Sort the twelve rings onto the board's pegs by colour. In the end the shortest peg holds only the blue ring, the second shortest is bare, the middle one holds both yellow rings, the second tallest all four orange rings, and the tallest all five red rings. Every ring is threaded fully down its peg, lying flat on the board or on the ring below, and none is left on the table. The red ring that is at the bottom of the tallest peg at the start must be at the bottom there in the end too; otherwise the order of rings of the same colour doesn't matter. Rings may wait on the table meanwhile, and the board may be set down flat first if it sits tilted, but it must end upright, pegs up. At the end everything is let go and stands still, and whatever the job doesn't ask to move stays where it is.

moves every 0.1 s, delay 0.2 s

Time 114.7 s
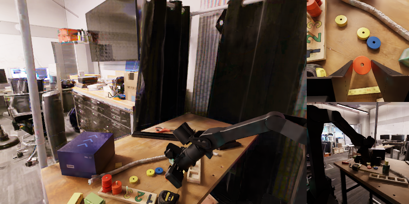C514 R512611380446580526542499591034

R462486498499497500500
R456486495500496500500
R452485492500496500500
R450487488499496499500
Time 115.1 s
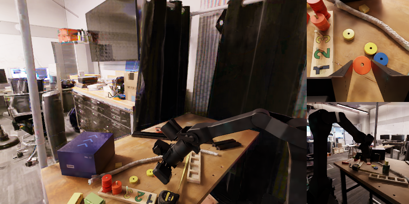C514 R500606380445580523539500592034

R450489484499496499500
R452490482500496500500
R456492480500497500500
R462493480500497500500
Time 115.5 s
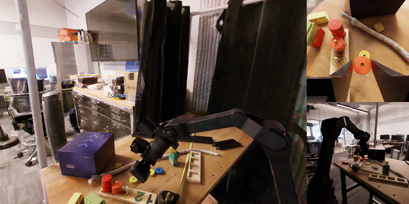C514 R480602375445581519533500594034

R469496481
R477498485500498500500
R487500491
R495499497
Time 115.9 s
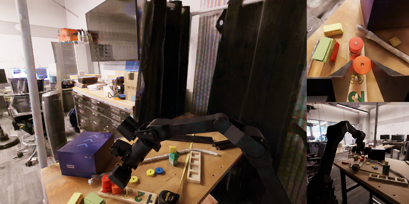C514 R465600367444581517529500596034

hold
hold
hold
hold
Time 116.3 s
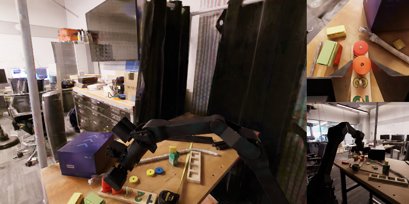C514 R463600366444581517528500596034

R500502500
R500504500
R500504500
R500504500
R500503500
R500502500
R500502500
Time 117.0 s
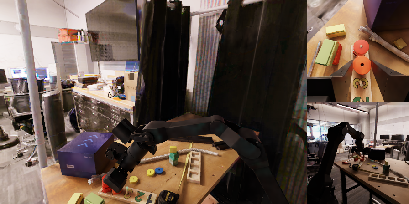C514 R463602366444581517528500596034

hold
hold
hold
hold
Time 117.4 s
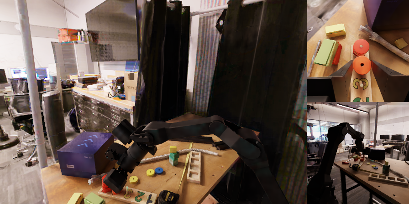C514 R463602366444581517528500596034

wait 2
R501500500
R501502500
R500503500
R500504500
R500505500
R500504500
R500502500
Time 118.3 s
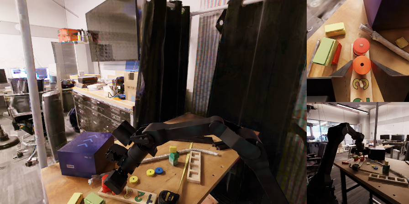C514 R463603366444581517528500596034

hold
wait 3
R500502500
R500504500
R500502500499500499519
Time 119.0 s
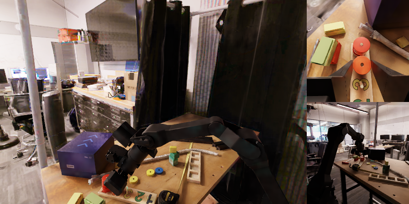C514 R463604366444581517528500596034

R500501500499500499519
R500493499500500500510
R500488500
R500484501
